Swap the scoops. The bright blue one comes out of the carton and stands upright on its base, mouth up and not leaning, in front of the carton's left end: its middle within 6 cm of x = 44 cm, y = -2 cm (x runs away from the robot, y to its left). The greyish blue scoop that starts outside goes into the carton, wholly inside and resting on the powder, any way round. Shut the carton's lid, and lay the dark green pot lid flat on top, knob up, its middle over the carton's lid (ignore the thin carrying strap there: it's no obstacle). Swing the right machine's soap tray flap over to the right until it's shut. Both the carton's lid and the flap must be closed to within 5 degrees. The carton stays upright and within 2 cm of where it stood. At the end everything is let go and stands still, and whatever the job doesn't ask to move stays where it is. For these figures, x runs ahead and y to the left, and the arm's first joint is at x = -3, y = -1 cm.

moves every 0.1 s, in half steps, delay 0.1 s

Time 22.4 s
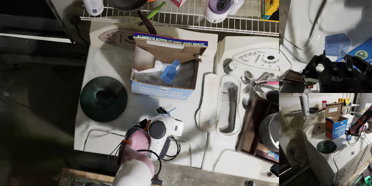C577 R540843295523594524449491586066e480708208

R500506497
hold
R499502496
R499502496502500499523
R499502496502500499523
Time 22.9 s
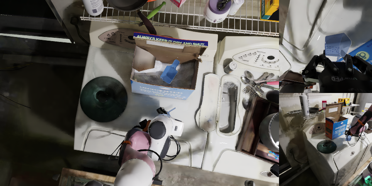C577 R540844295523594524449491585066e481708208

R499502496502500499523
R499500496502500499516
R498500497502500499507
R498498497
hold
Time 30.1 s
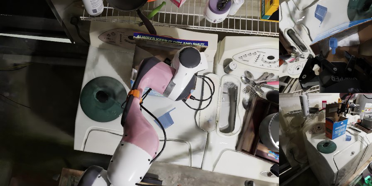C577 R543784336503599514414495551088e483712221

R498502497
hold
hold
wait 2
R499526513
R499552523
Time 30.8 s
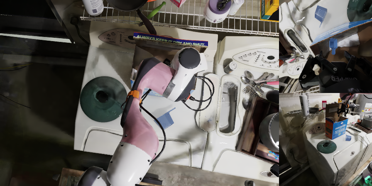C577 R542785336502599514414495551088e483712220

R498578536
R501594546
R504578544
R504578544
R503576545
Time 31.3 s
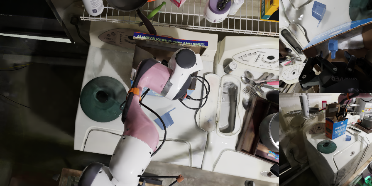C577 R541797339502599513414495550088e484714224

R498580546
R495584545
R497578541
R500568537
R502560530503506500500
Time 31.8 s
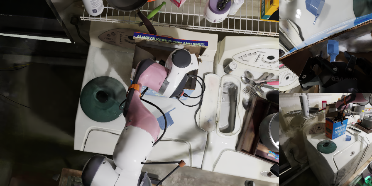C577 R539812344502599513413495549088e486717230

R503554528503506500500
R503554525503506500500
R503554525502506499500
R503542522502506499500
R502528520503506498500
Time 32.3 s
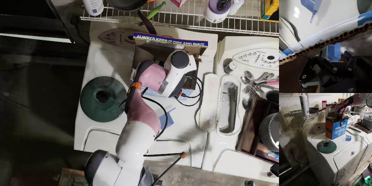C577 R539820345501599512413495549088e487719233

R504514519503506498500
R504508517503504498500
R504506517
R503506515
R502506513502504499460
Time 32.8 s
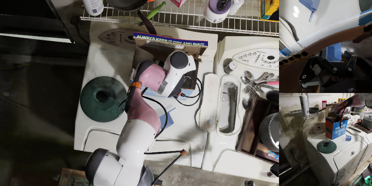C577 R539821347502599513414495550088e488720235

R504508509500504500460
R505506507500502500460
R506502505500500500460
R506498505500500500460
R505496504500500500460
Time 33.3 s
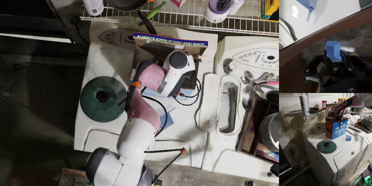C577 R539822347502599514414494551058e488721235

R505496504500500500460
R505496504500500500460
R505496504
R505496504
R505496504
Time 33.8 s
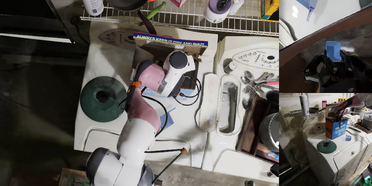C577 R539822347502599514414494552058e488720235

R505496504
R506476498
R510456493
R509436489
R507422483
R499434481
R492454479
R488478477
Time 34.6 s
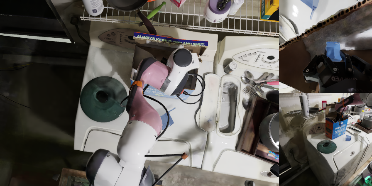C577 R542813349503599516415494552058e488720233

R487492475496496501490
R488498477496496501490
R490500480
R493500483
R495500489
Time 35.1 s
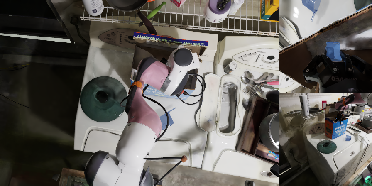C577 R541812347502599514415494552058e487719232

R497500492
hold
hold
hold
R503500505
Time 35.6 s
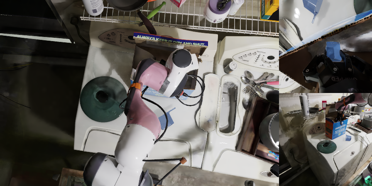C577 R540812345502599514414494551058e487718231

R503500505
R503500505
R503500505
R502502506
R502500506
R502500506
R502502506
R503500505
R503500505
R503502505
R502502503
R501502504
hold
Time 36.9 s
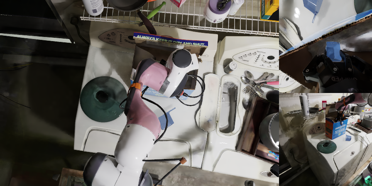C577 R541811345502599514414495551058e486717230

hold
R505470489
R507438478
R509392464
R504356448
R495332445
R489324447
R481328450495500503490
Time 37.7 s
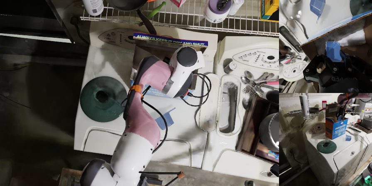C577 R543788341503599516414494551058e484714224

R478336452493502505490
R465376441493510510490
R454414432492518516490
R444444422491526521490
R451470439491520519490
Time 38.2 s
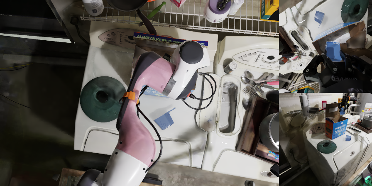C577 R539766334501599515416493554058e482711218

R444486435492524523490
R431500427493526527490
R424506417494530529490
R415510408493532532490
R410512402494534533490
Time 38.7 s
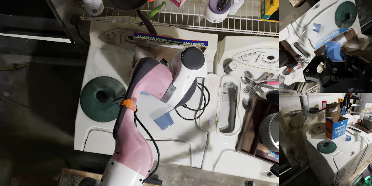C577 R532764324493599511426487566058e479709212

R412514408494532533490
R413526412494536533490
R412540418494538536490
R422538433495532531490
R426552445495534531490
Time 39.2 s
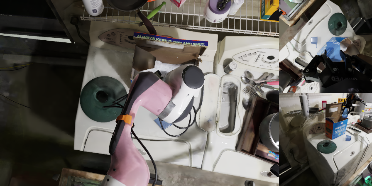C577 R521768312478597510443479579058e475706201

R430562457495536531490
R438562468498534528490
R444572476498534528490
R447576484498536528490
R449578487498536528490
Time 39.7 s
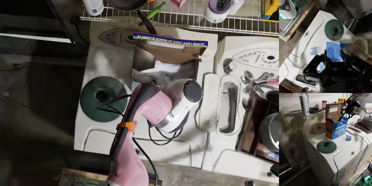C577 R511781307464593512463474589058e473706196

R449580490497536527490
R450582492497536527490
R451580493497536527490
R452582495495536528490
R453584496495536528490
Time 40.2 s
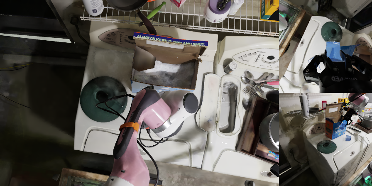C577 R504798306453587517484473595058e474706196

R456586500495536528490
R468560500496528522490
R471562501497526520490
R473566504498524518490
R472578505497526520490
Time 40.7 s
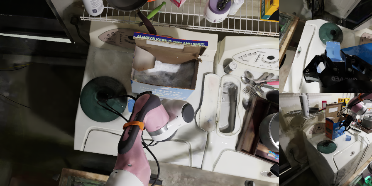C577 R499812306446582522502475597058e475706199

R475568503497520517490
R479574505499514513490
R483578507501510509490
R486580508502508506490
R487560507502506506490
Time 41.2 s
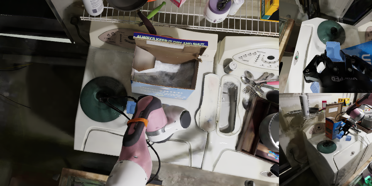C577 R497825305444579525511477597058e477707205

R489554505503504505490
R491546509503504505490
R491534509505504504490
R490532507
R489528508
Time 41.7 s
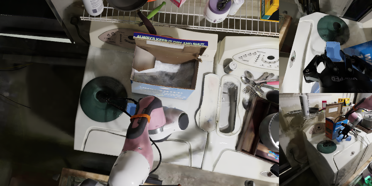C577 R497836305444579525512478597058e480709211

R489526508
R489516508
R489514508
R490512507
R490514507
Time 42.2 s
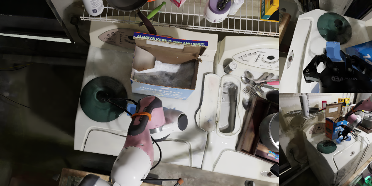C577 R497841305444579525512477597058e481710214

R490516507
R489516508
R489512508
R489506508
R489506508
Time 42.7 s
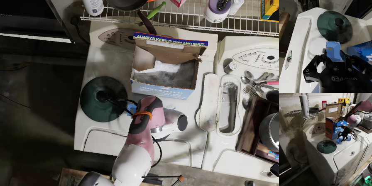C577 R497843305443578526512477597058e482710216

R490504507
R490504507502502503531
R491506504501502502531
R492506503500500503531
R494504502498500501523
